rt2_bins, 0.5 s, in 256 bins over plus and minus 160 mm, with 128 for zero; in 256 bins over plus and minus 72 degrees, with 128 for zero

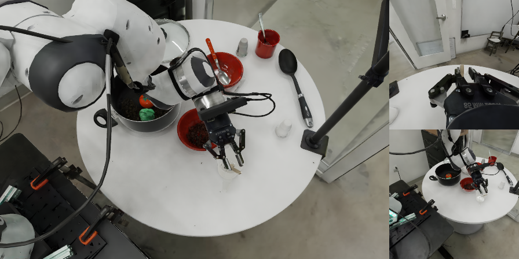R 527 -279 112, -43 -83 -35, -88 47 -4, 33. Camera 248 -368 871, 34 30 -89, 64 -77 -1

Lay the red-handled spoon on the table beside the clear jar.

0 132 134 133 128 128 128 161
